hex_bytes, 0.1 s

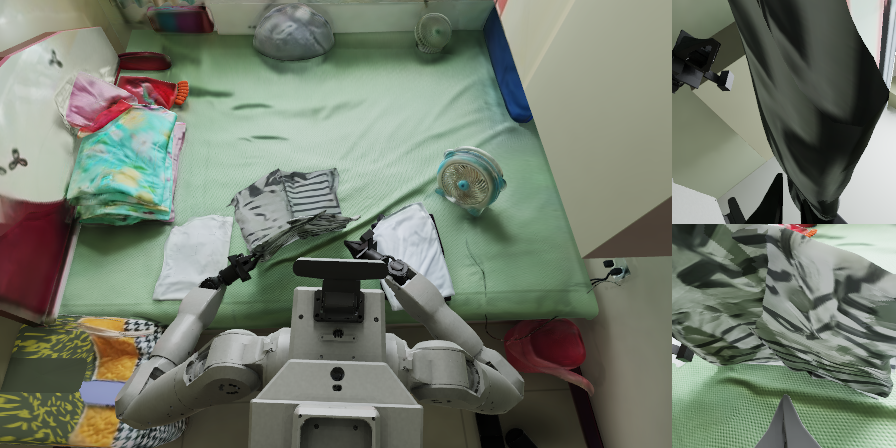R 52 1246 569, -74 28 62, 67 22 71, 0. L -247 1273 539, 81 -43 40, -55 -31 78, 10. Camera 1468, 1 89 46, 100 -1 0

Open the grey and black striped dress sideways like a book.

800800800800800800FFF802804803800800800FFF
